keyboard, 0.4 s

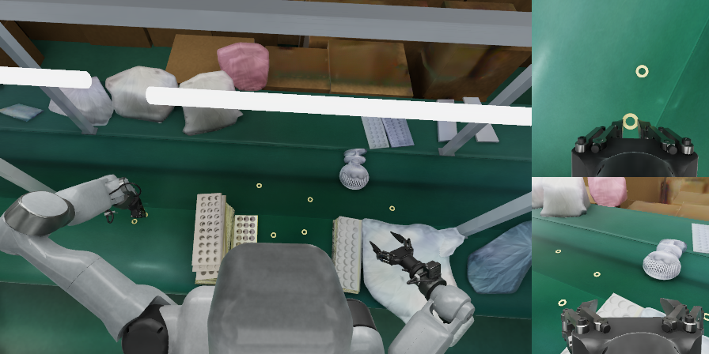R 429 1057 263, -33 57 75, 92 1 39, 89. L -505 1183 393, 0 100 1, -36 -1 93, 22. Camera 1280, 1 90 43, 100 -1 0

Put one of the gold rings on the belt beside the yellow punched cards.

L> d160 r44 w92 k1 e24 j1 x7
